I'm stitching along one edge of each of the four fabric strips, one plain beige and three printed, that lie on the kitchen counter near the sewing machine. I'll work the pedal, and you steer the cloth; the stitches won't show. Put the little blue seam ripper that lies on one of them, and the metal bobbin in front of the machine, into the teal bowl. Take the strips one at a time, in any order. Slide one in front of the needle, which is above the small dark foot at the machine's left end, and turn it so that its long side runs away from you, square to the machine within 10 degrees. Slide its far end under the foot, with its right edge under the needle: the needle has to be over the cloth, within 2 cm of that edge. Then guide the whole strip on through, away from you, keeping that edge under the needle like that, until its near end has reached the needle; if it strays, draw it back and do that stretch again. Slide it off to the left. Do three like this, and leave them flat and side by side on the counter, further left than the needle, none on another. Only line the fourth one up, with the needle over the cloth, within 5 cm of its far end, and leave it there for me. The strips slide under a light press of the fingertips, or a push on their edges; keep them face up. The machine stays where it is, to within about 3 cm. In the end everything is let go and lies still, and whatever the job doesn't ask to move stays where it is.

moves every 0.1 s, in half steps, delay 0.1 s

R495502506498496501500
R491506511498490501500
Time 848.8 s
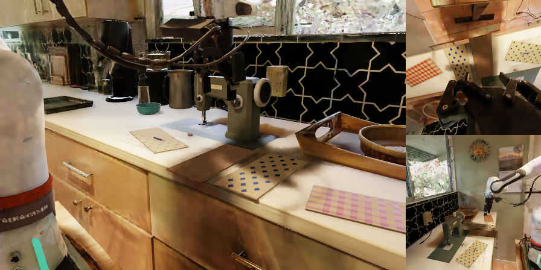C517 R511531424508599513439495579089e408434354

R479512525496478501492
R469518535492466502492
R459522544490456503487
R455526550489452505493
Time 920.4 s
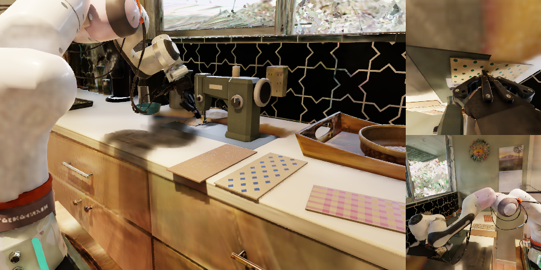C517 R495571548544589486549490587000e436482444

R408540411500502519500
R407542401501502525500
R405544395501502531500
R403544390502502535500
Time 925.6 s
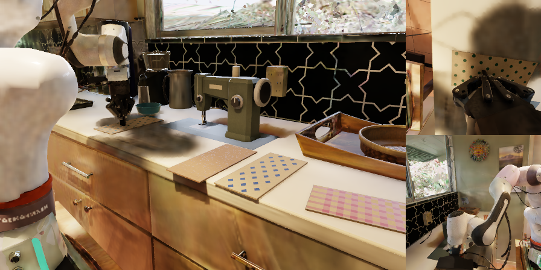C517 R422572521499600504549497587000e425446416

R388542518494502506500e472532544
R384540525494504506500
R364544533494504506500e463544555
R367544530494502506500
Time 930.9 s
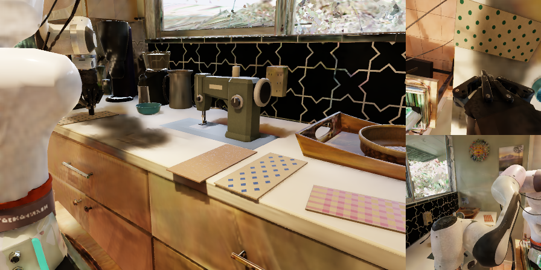C517 R391565532501600498552501586000e415452424

R567472419504494507500
R554472431506496506500
R555472429506496506500
R557472426507496508500
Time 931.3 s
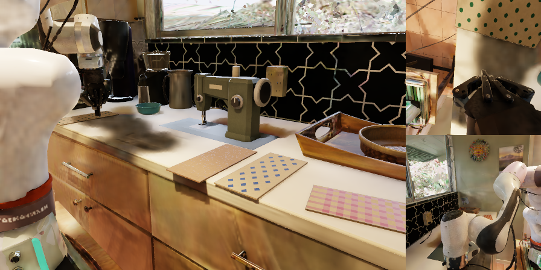C517 R400563524501600498551501586000e418447417

R563474420507494508500
R552476432506496506500
R556476430506496506500
R555476429506496506500
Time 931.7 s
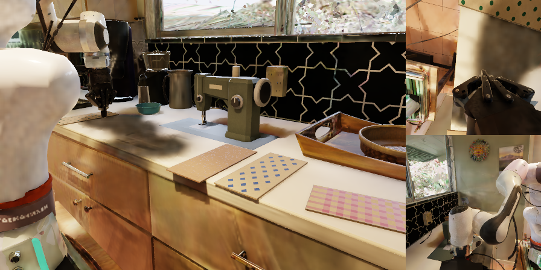C517 R409562516501600497550502587000e420442410

R562476422506496506500
R551476434507496508500
R553476434509496508500
R556476430508496506500
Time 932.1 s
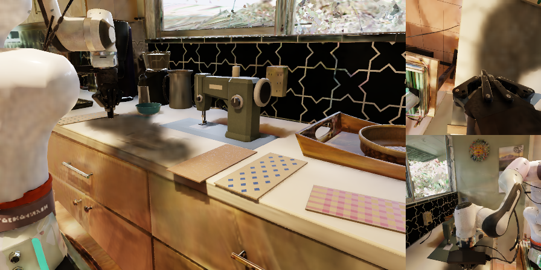C517 R418562507501600497549502587000e422439403

R563478424508496506500
R549480435508496506500
R551480434508496506500
R552480432508496506500
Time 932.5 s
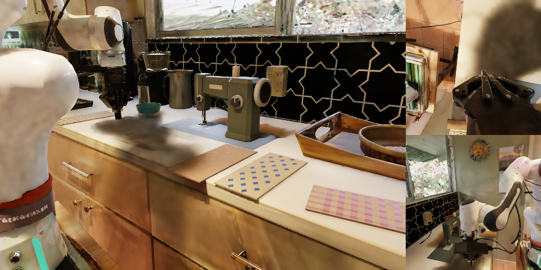C517 R427561499501600497548502588000e423436396

R561480427508496506500
R548480439509496508500
R550480437509496508500
R551482434508496506500
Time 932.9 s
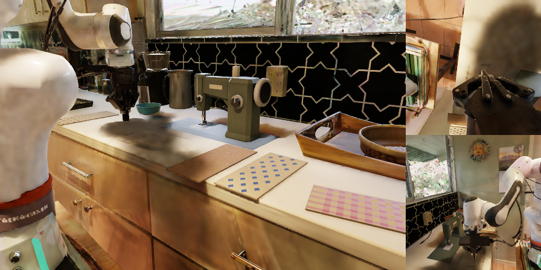C517 R436560491501600496548503588000e424434390

R557484428510496505500
R546484440510496505500
R550484437510494505500
R553484435509494503500
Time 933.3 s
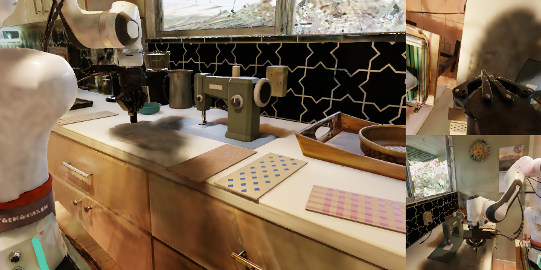C517 R445559483500600496547503588000e425433384

R560486429509494503500
R549486441509496503500
R553486440509494501500
R556488437509494501500
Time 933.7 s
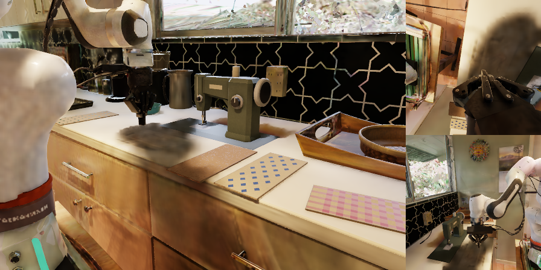C517 R453559475499600496547504588000e426432378

R564488430508494500500
R551490440508494500500
R553488440510494499500
R554490437510492499500
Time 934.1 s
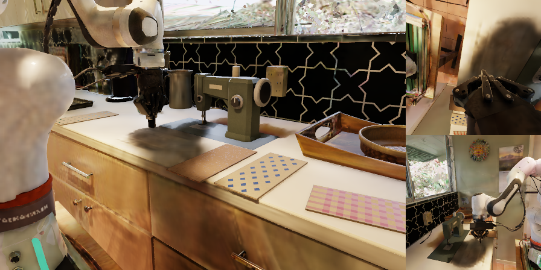C517 R463559467499600496546504589000e426432373

R562490431510492499500
R549490443508494500500
R551490442508494500500
R553492442508494500500
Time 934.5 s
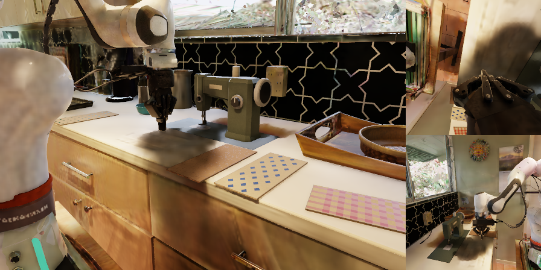C517 R472559459499600496545504589000e427432369

R562494435508492500500
R548494445508494500500
R550492445508494500500
R552492444508492500500
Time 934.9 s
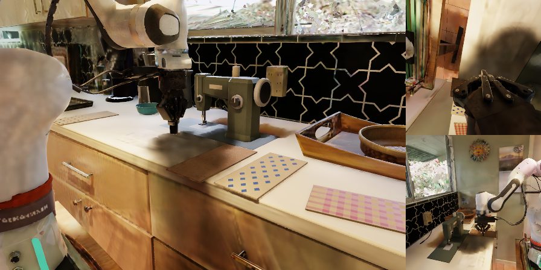C517 R481559451499600496545504589000e427432366

R558494436508492500500e483502465
R546494446508494500500e484502469
R546494444508494500500
R548494444510492499500
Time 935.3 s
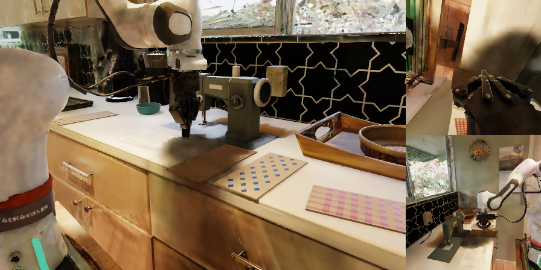C517 R491559443499600496544504590000e427432365

R552496438510492499500
R544494447510494499500
R538500453508494498500
R531504463508494498500
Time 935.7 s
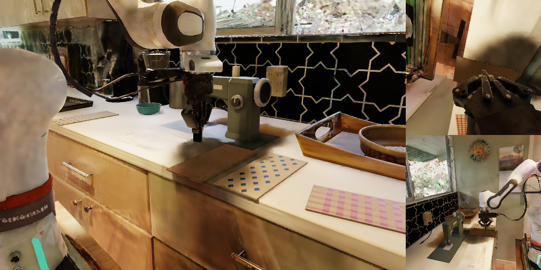C517 R499559435498600496543504590000e427432364

R528506468508492498500
R525508471508494498500
R523510474508494498500
R516510483508494498500
